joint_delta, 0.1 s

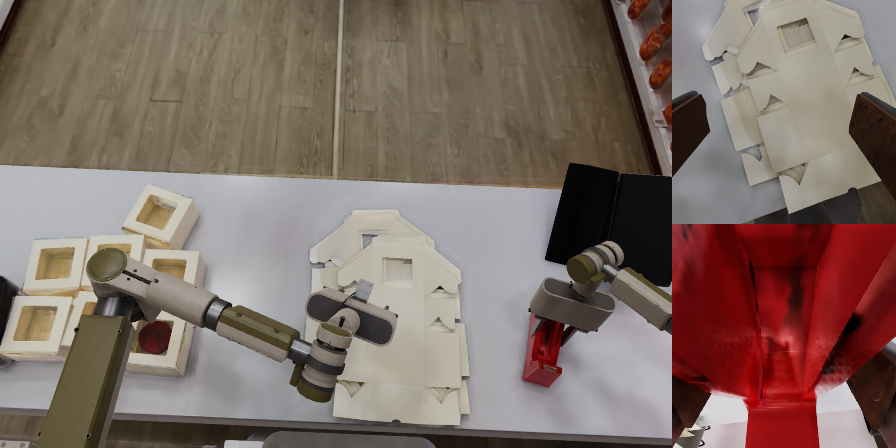R joints -23 32 -90 -92 -80 -133, 404 -474 54, -24 7 -97, -26 -97 -1, 58. L joints 8 90 -112 -52 94 -90, 377 -30 279, 47 -17 -87, -34 -94 0, 84. Camera 17 19 1284, 47 1 -88, 5 -100 2

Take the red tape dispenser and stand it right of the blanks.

R500500500500500500526 L500500500500500500499
